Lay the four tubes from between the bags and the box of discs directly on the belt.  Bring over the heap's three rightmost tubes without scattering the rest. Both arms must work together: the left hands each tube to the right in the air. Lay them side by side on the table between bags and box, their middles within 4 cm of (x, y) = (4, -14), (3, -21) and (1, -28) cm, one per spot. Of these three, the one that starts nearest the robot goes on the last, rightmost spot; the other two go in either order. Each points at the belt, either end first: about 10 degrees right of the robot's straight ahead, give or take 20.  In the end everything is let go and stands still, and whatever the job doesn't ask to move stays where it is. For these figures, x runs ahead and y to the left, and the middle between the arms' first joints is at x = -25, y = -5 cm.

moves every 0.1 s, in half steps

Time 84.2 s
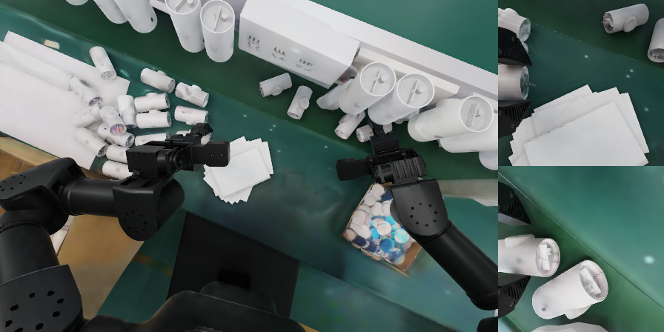C586 R597690291526584547467462586063e617612185 L474674283518591537498537407043e393629240

L512486498
L501496504
L499496504
L501496504
L501496504
L499496504
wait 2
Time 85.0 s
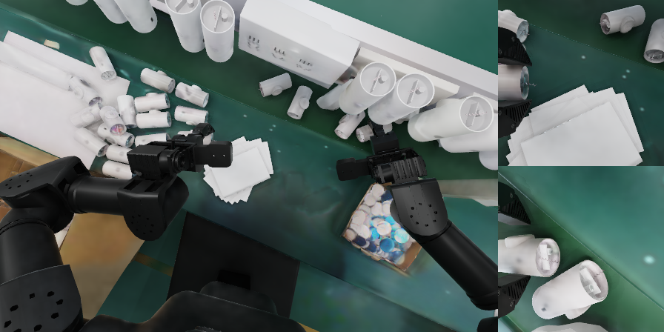C586 R597690291526584547467462586063e617611185 L474673283518591537498538407043e394630241

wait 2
R498490494 L505498496500502500500
R496478489 L509498490500506500500
R499480490 L509500490500508500500
R499478492 L509500489500508500500
R498476488 L509500489500508500500e498514482
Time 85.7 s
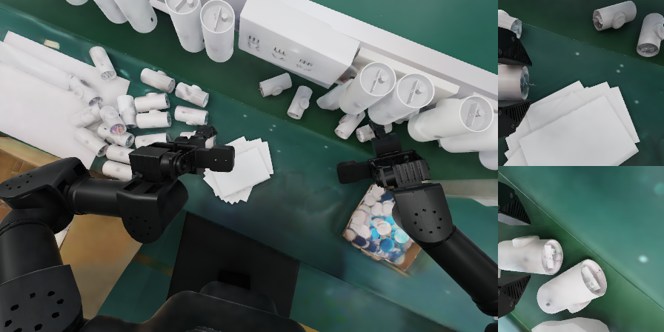C586 R596686289526584547467462586063e618609184 L476672282520591536493538408043e394631240

R498472488 L511500488500510500500e497514480
R500472487 L512500485497510499500
R500472487 L511498488499510498500
R498472488 L511498488500510500500
R499480492 L507500489500508500500
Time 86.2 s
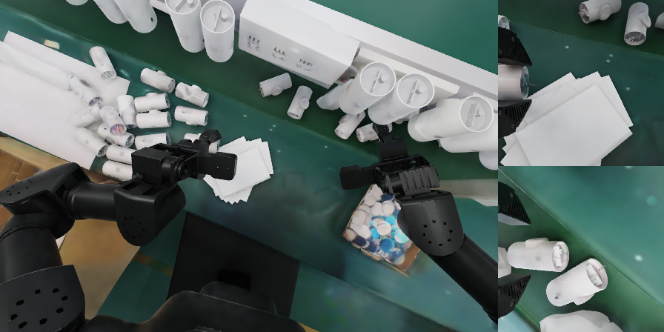C586 R595680286526584547467462586063e620606181 L479672279523591534485538409043e394632238

R496480493501498502500 L511500488500510500500
R492476490 L514500485500512500500
R492472488500496500500 L515498482500514500500
R489474487 L516498480499516498500
R492474488498496501500 L515498482499516498500
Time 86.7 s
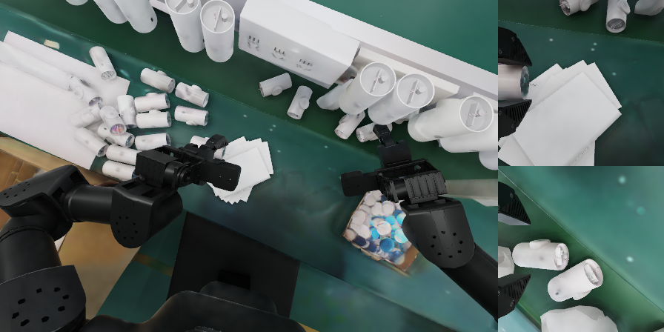C586 R593675282524585547465463586063e621602179 L483672274528591531474538411043e393632236

R494480494 L509500489500510500500
R490484497501496502500 L511500488500510500500
R478490493499492504500 L517500482500516500500
R476488491499488503500 L519498476500518500500
R476488491499490503500 L518498479500518500500
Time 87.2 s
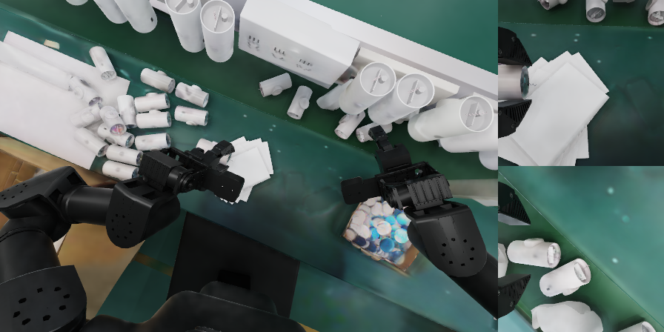C586 R588672280519586547460463584063e622599177 L487672270532591527462538416043e392632236

R481490494499492503500 L514498485500514500500
R481490494499492503500 L513498487502512499500
R478490493499490503500 L517498482500516500500
R475488494499488504500 L518498477500518500500e499492509
R477488493499488504500 L519498481502518499500
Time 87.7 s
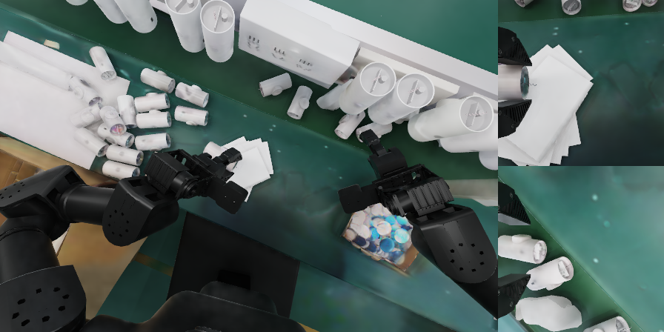C586 R582670277511588547454463581063e623597176 L492671265536591522451539422043e392631237

R482490496499492503500 L515500482500514500500
R481492494499492503500e499502496 L515500482500514500500
R477490493499490503500 L517498482500516500500
R471494489497490503500 L518498479500518500500
R471494489497488503500 L521498480500518500500
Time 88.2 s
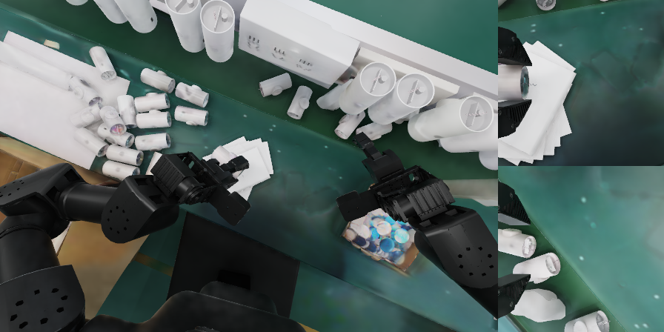C586 R576669275505589546448464577063e623596175 L496670260539591517440539430043e392631238

R478494493499490503500 L516500484500514500500
R481490494499492503505 L516500484500514500500
R477490493499490504505 L517500482500516500500
R475490494499488504500 L521500480500516500500
R476490491499490503500 L521500480500516500500
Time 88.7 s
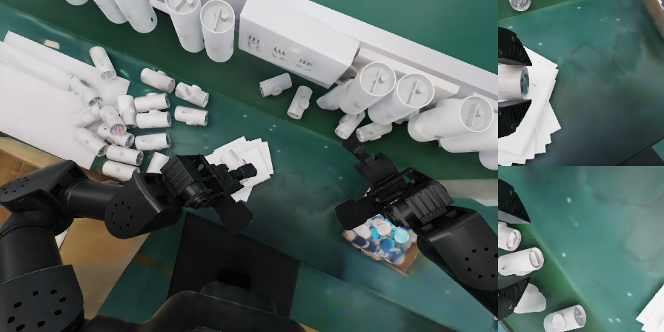C586 R569668273498590544442463573068e623595175 L500670255541590512431539440043e394631240

R481490494499492503500 L515502482500514500500
R479490494499492503500 L513502483500514500500
R479490494499490503500 L517500482500516500500
R474490492497488503500 L519500481500518500500
R474490492499488504500 L519500481500518500500
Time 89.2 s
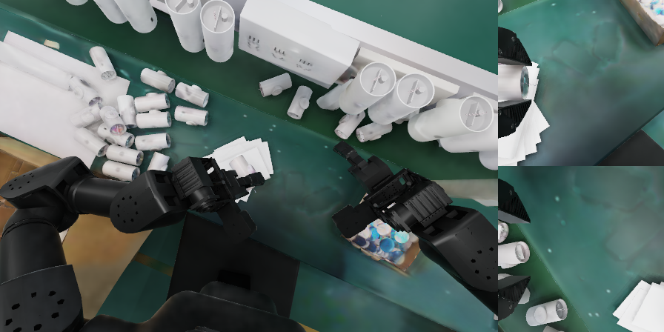C586 R563666270492591541437463568068e624595175 L505670250543590506423540451043e397632242

R480490496499492504500 L514500485500514500500
R481492494499492503500 L513500487500514500500
R477490495499490503500 L513502487498516501500
R472490493499488503500 L513500487500518500500
R473490495499490504500 L513500489500518500500e508490518
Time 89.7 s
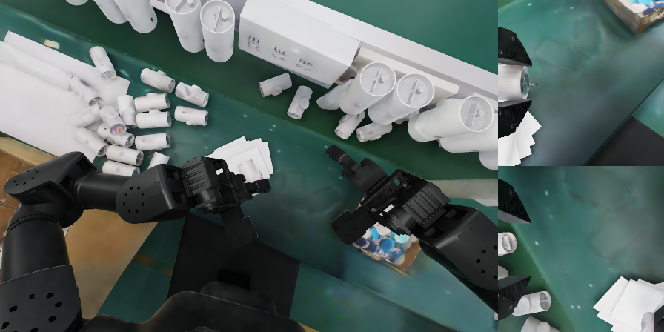C586 R557665268486591539432462563068e623595176 L508669246543590499416540463043e399631244

R479492494499492504500 L509500490500514500500e508490516
R479492494499490503500 L507500496500512500500
R475490494499490503500 L506502494500516500500
R473490495498490505500 L507502496500518500500
R473490495498488505500 L505500496500518500500
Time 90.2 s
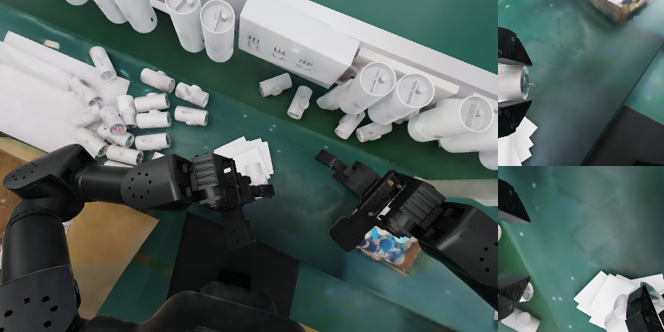C586 R551663265479591535428461557068e623596178 L510670244543590492411540476043e400630247

R482492498499492503500 L504500499502512499500
R480492496499492503500 L506500500502512499500
R477492493499490503500 L505500496500516500500
R475490494499490504500 L505500496500518500500
R475492494499490504500 L506502498500518500500
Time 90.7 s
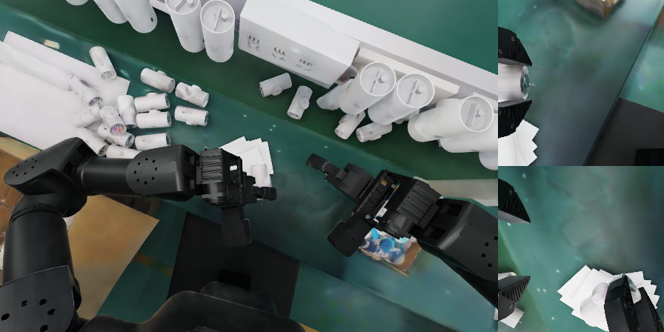C586 R545662262473591531424460552068e622598180 L511669243542590487409541489043e402628250

R480492496499492503500e494518508 L504502499500514500500
R479492494499492503505e493520511 L504502499501512502500
R474494492498490505505 L504502494501516502500
R473494490498488505500 L504500494500518500500
R474492492497488503500 L503502497500516500500
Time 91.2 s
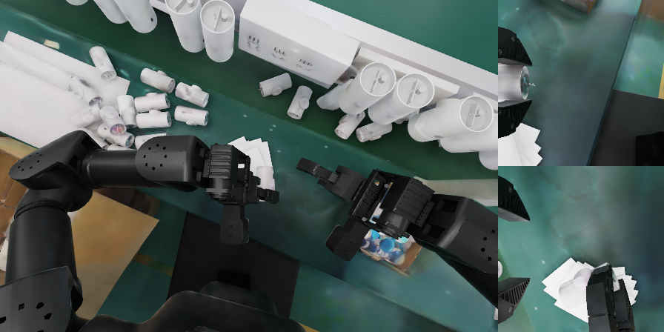C586 R538660260468591526421459545072e621602182 L512669242540590482409541502043e406627253

R480494496499492503500 L504502499500512500500
R478494497499492504500 L503502497498514501500
R476494491497490503500 L502502495500516500500
R474492492497490503500 L505502496500518500500
R472490493499490504500 L504500494501518502500e520486521
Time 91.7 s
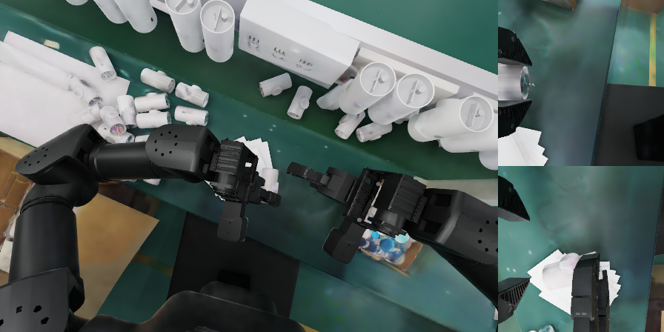C586 R532659258463590522418457539072e619605186 L513669240537590476410541515043e410627255

R479494494499492503500 L504500499501514502500e517486518
R479500494499492503500 L504502499500514500500
R473504496499490504500 L505502496500516500500
R471506495497490503500 L504502494500518500500
R478506499499494503500 L503502497500514500500
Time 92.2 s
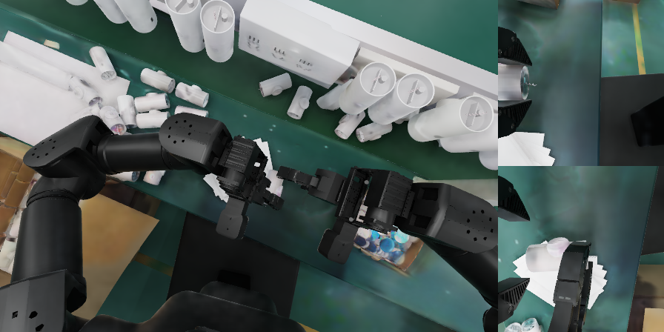C586 R526659256459590517417456533072e617608190 L514669239533590471414541529043e414625259

R484510501 L502502499501508502500
R489518504
R488522502 L501500497498504501500e504486511
R490520501 Le504486511
R492516501 L499502503501504502500
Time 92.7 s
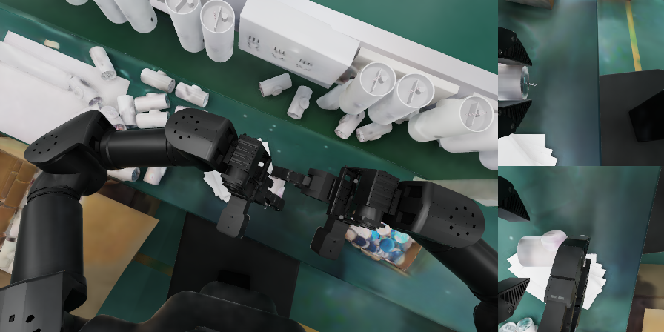C586 R523663257459589517417455532072e615611191 L514669239532590470415541532043e416623260

R492514503
R492514503e491518503
R494514502
R494512502
R495510504
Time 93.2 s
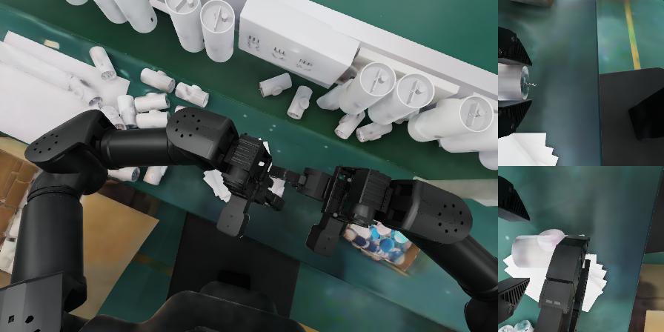C586 R522666257459590517417455533072e614614192 L514669239531590469415541533043e416623261

R494510502
R496510501
R496508501
R496508501 Le498490505
R496506501 Le498488507
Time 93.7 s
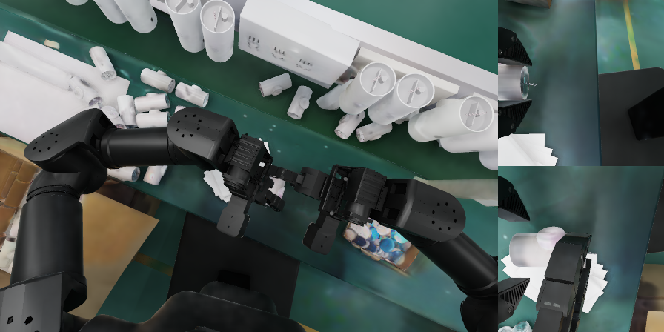C586 R521668258459589517417455533072e613615192 L514669239531590469415541533043e416622261

R498506501
R498506501
R497506499
R497504499
R498504501
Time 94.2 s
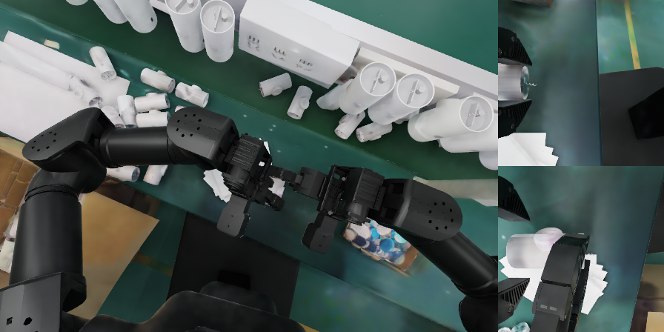C586 R521669258459589517417455533072e613616192 L514669239531590469415540533043e416621262

R496506501
R496506501
R498506501
R498506501
R498506501
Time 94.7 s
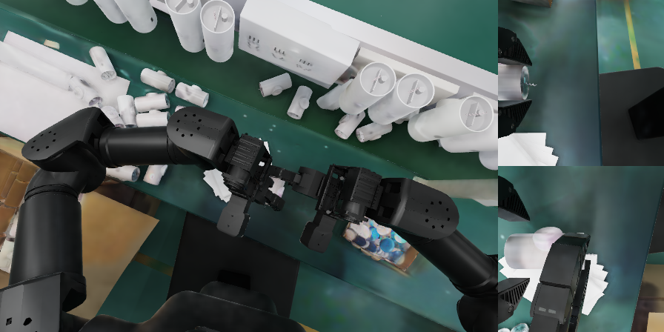C586 R520670258459589517417455533072e612616192 L514669239531590469415540533043e416621262

R498504501
R498504501498498501460
R498504501498498501460
R499502503500500500460
R501500502500500500460
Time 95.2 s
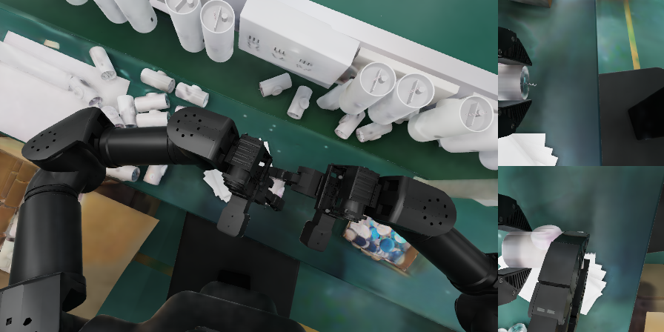C586 R519671258458589516417455532044e612617193 L514669239531590469415541533044e416621262

R503502501500500500460
R503502501500500500460
R501500502500500500460 L500500500500502500514
hold
hold
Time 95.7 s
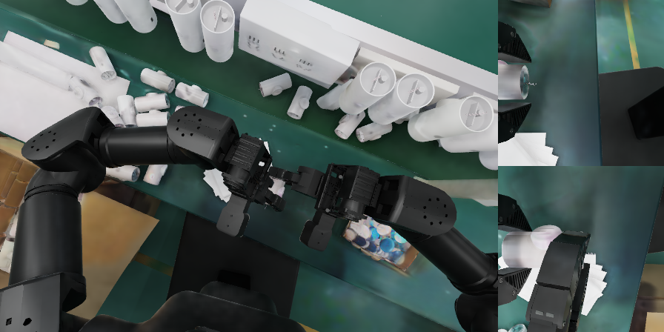C586 R520671258458589516417455532044e612617193 L514669239531590469415541533054e416621262

L502500499500500500495
L502500499500500500492
L500502500500500500493
hold
hold
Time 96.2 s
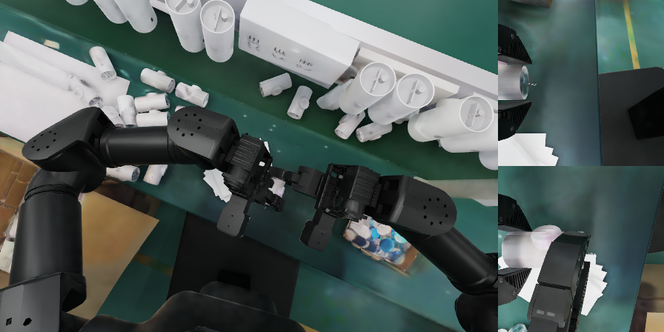C586 R520671258458589516417455532044e612617193 L514669239531590469415541533048e416621262

hold
hold
L498498501500500500523
L498494501500500500523
L496484506500500500517
L491476510499498498506
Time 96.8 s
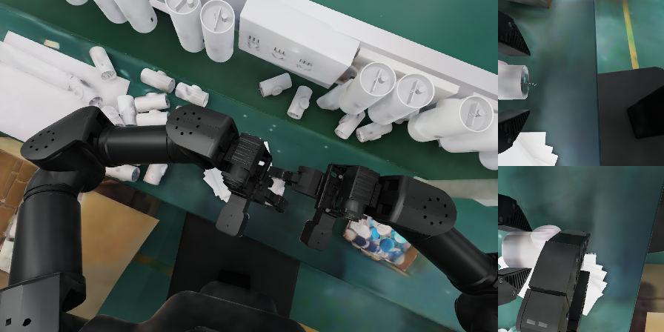C586 R520671258458589516417455532044e612617193 L513667239531590469415541533069e416620262

L489472512
L491478510
L490480514502496499500
L485482518503494501500
L483482518502492499500
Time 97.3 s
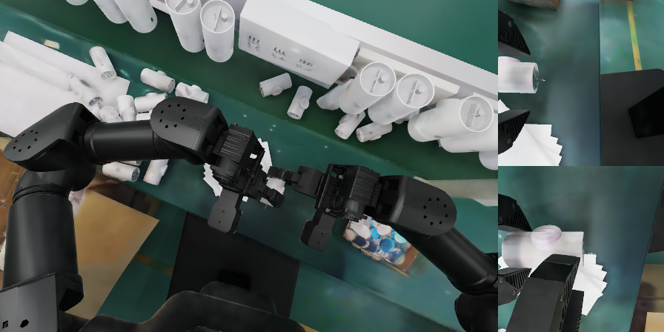C586 R520671258458589516417455532044e612617193 L510663243532590471414540530069e412618262

L485482518502492499500
L485480518500492500500e477478501
L491486510e487482505
L487496513502494499500
R502500499 L484502514502490499500
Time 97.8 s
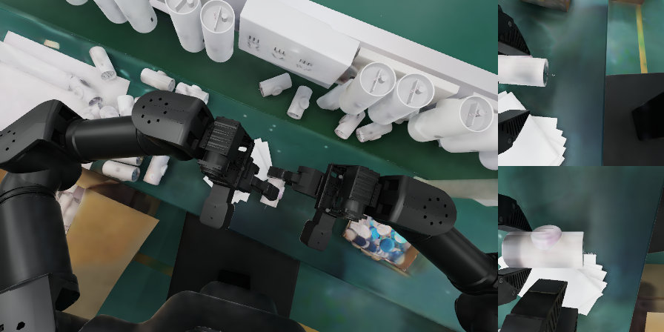C586 R520671258458589516417455532044e612617193 L507660247534590474412541525069e407614262

R502502499 L480504522501486502500
L480502522501486502500
L480500522502486499500
L486500515502490499500
L486502513500490500500
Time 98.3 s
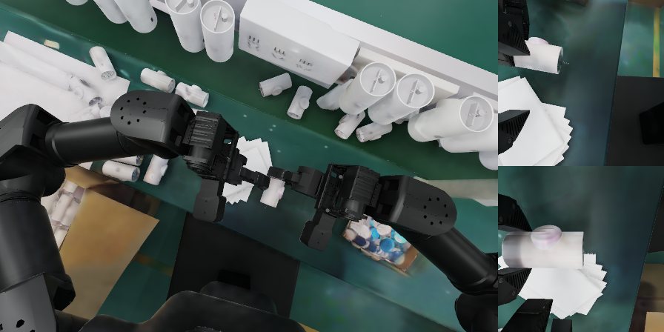C586 R520671258458589516417455532044e612617193 L502661252536591478410540515069e400612259

L484504516500488500500
L480506522502486499500
L482506521502486499500
L480506522503484501500
L482504517502486499500
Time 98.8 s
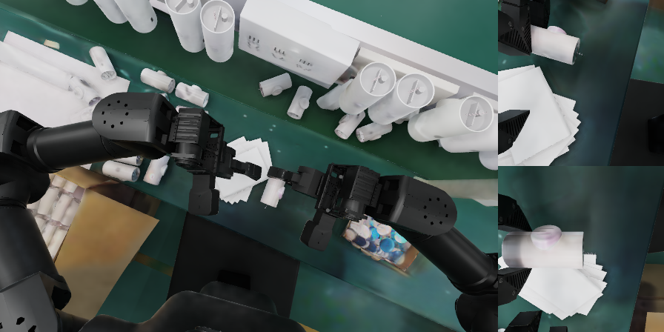C586 R520671258458589516417455532044e612617193 L498662257538591485408540504069e394611255

R502502499499500498490 L484504516500488500500
R503502501499500496490 L481504519501488502500
R503502501 L482504521502486499500
R501502504499500498490 L482506521502486499500
R505504502499500496490 L479506520502486499500
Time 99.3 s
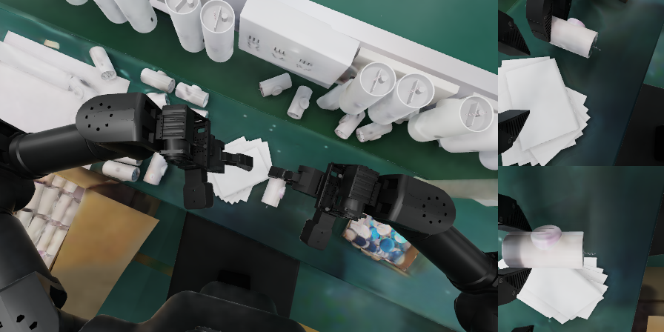C586 R521672258460590515416457533044e612617193 L493664263540591490408539494069e388609252

R503502501 L483504518502488499500
R503500501499500496490 L483504518501488502500
R505502502 L483504518501486502500
R503502503499500496490 L481506519502486499500
R503502501 L481506519502486499500
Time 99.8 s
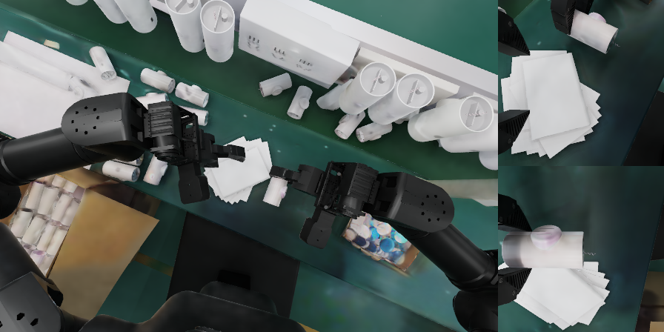C586 R522673258462591515415460533044e611617194 L488665268540591496410539483069e384607249

R503502501499500496490 L479506520502486499500
R505502502 L483504518502488499500
R505504502499500496490 L483504518501488502500
R507506502498500494490 L483504518501486502500
R507506502497500492490 L482504521502486499500
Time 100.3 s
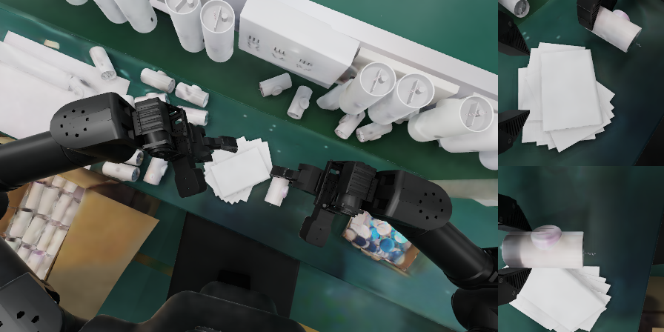C586 R523674258466593513413463534044e611617195 L484667273540592502412539473069e380605246

R508506504497500492490 L481506519502486499500
R508506504498500494490 L479506520502486499500
R506506504500500494490 L482504517500488500500
R508506504500500494490 L483504518501486502500
R508506504498500494490 L484506520503486501500
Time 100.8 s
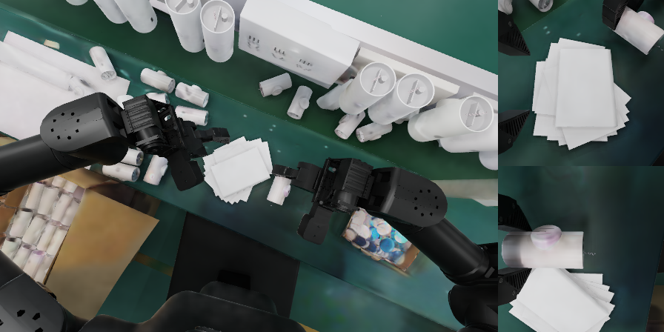C586 R525676259470595512412468535044e610618197 L479668278539592508416539463069e377603243

R510506503497500492490 L481506519502486499500
R508506504497498492490 L479506520502484499500
R508506504497498492490 L479504520502484499500
R506504504 L487504513500490500500
R505508502499500496490 L486504515501486502500e495504491
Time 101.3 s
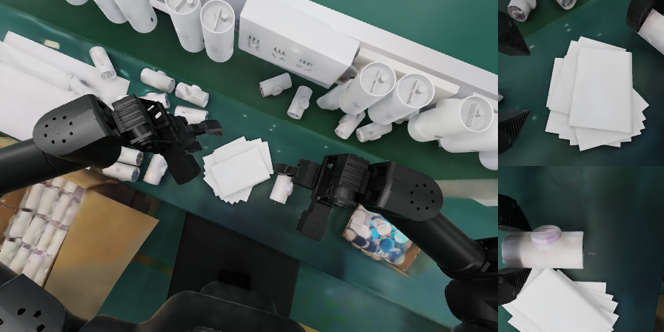C586 R527678260475596510410473535044e609618199 L475670284538591515421540453069e375601240

R507514502498500494490 L483504518503480501500
R507516502497500492490 L484504516502478499500
R503510503 L487504513502482499500
R506512504498500494490e498492513 L491502510502480499500
R508516504497500492490e499490515 L492502507503476501500
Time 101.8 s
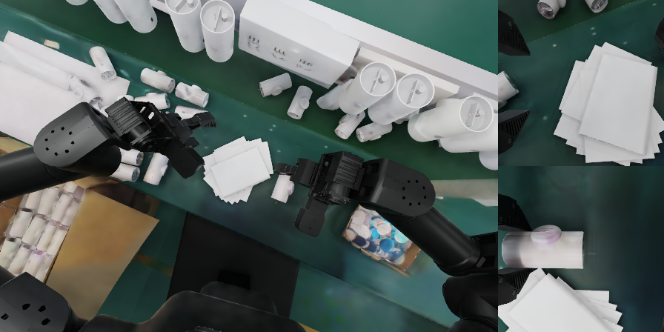C586 R529681260480598508409478535044e608619201 L471671288534591524432541439069e374601238

R508516504497500492490 L493502504503476501500
R503508503 L499502498500488500500
R501508504 L499502498500486500500
R501510504 L495502504502478499500
R498512501 L497504499502478499500
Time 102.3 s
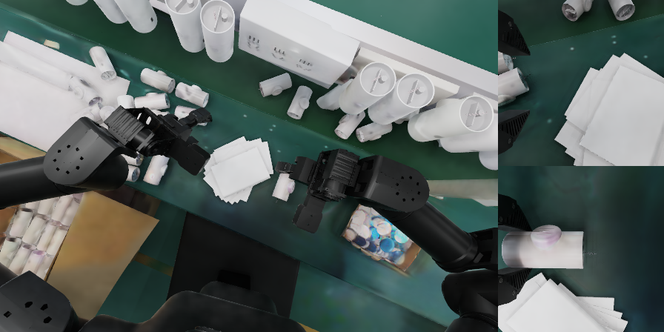C586 R529684261482598508409481536044e607618202 L469671291528591532444542429069e374603238

R497510499 L499504496500486500500
R497510499 L501504496500488500500
R499510498e501492508 L496502501502484499500
R499510498e501492508 L499502498500484500500
R503508501 L499502498500486500500
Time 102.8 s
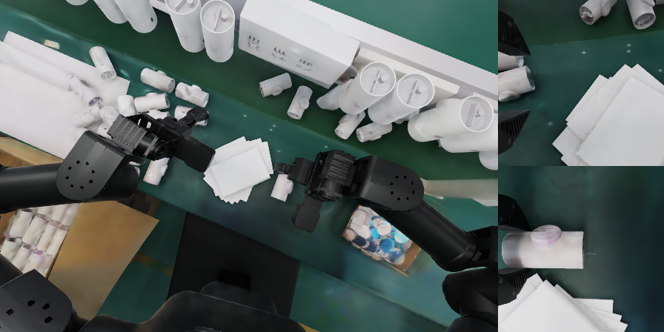C586 R529687261482598507409480535044e607618203 L468672291523590537455543422069e376607240

R501506502499500496490 L501502497500488500500
R500504500 L499502498500494500500
R499502503 L501502497500492500500
L498500501500488500500
R501500502 L502502499499488498500
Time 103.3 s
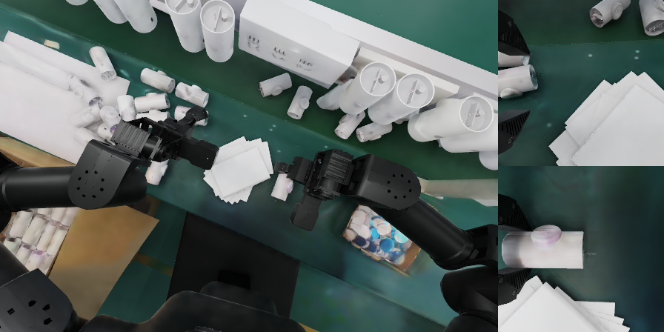C586 R529688261483598507408482536044e606618203 L467672292519590539463543418069e379610241

R500500500 L499500503502488499500
R500502500 L498500501502488499500
L499502498500488500500
L501502497500494500500e511518501
R498502501 L502502499500494500500e511518501
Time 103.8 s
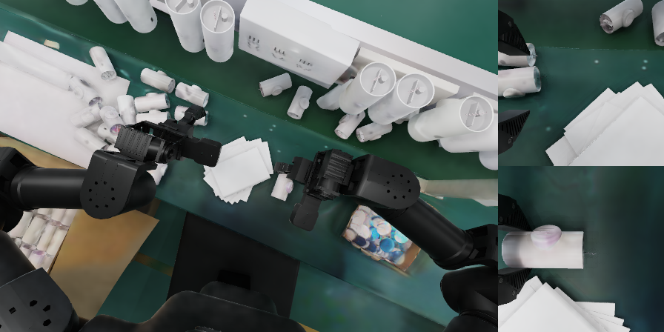C586 R529688261483598507408482536044e606618203 L467672293515589542471545416069e382613243

R498504501 L496504501500488500500
Re503492503 L498502501500488500500
R500504500e503492503 L498502501500488500500
R500504500 L499502503500490500500
R500504500500500500521 L498504501500492500500
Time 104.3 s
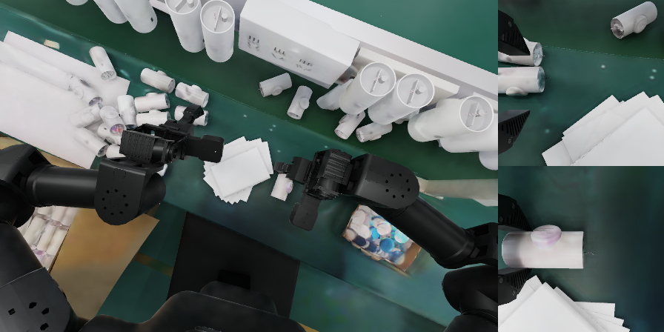C586 R529688261483598507408482535044e607618204 L466672294511589544479545413069e385616245

R500506500500500500521 L498502501500490500500e515520501
R500506500500502500519 Le512518498
R500502500500500500508 L501506497
hold
hold
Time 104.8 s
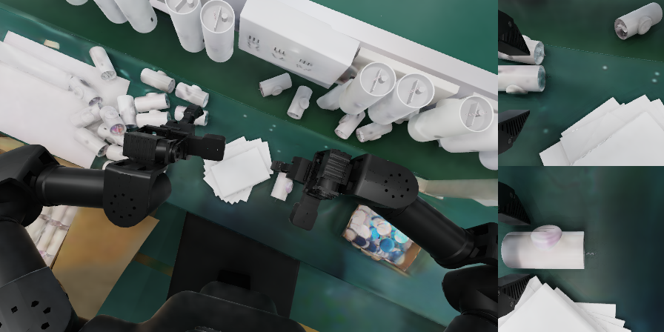C586 R529689261483598507408482535063e606618204 L466673293509589544482545412069e387618245

hold
hold
hold
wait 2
L501518510
L502536518
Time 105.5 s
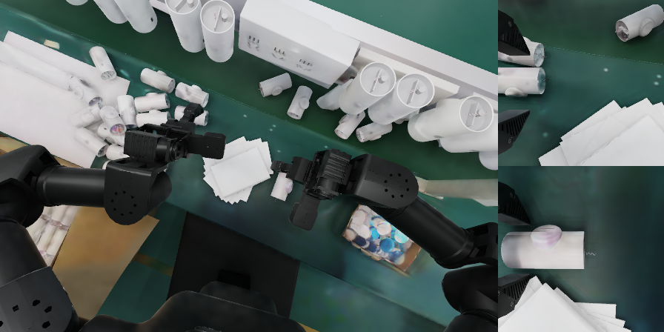C586 R529689261483598507408482535063e606618204 L466675295509589545483546413069e387619244

L503550522500502500500
L505554526
L503550522
L504540518e513530483
L502528512e510526486
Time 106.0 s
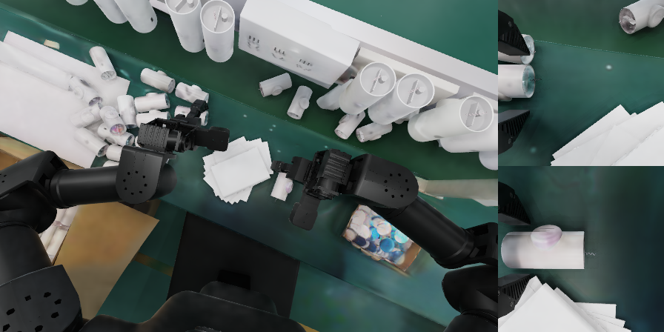C586 R529689261483598507408482535063e606618204 L467686301510589545482546413069e389625241

L500520506
L501508504500500500494
L504504499500500500494
L502502499500502500489
L501502497500502500489
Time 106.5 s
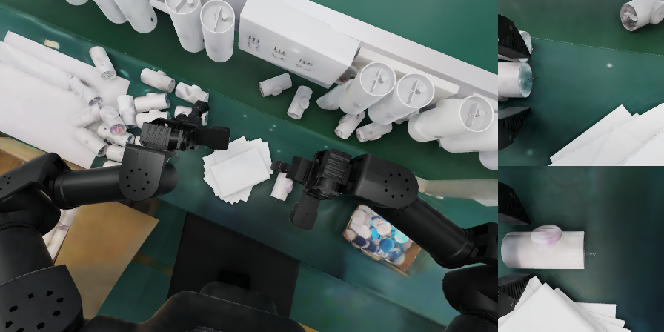C586 R529689261483598507408482535063e606618204 L467687302510589545482546413061e390627240

L499502498498500501489
L500500500500500500489
L501500502500500500489
L502500499500500500489
L501500497500500500489
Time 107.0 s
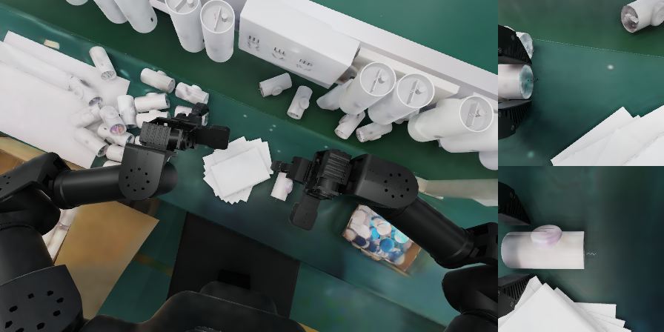C586 R529689261483598507408482535063e606618204 L467687302510589545482546413045e390627240

L501502496498500501489
L501504496498500501489
L501504496498500501494
L501504496498500501494
L501490496498500501494
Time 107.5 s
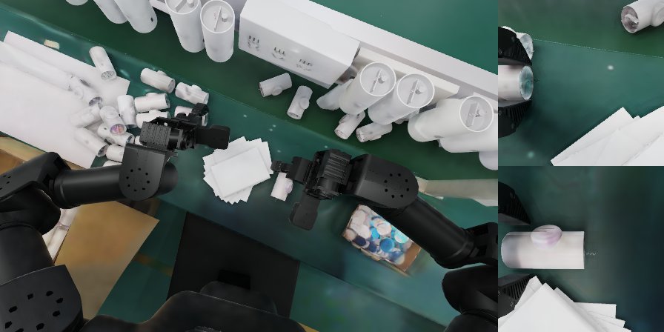C586 R529689261483598507408482535063e606618204 L467687302509589545482546413043e390626241

L502478495500500500504
L516446486
L526420478
L533428480e522492528
L528448484e522500520
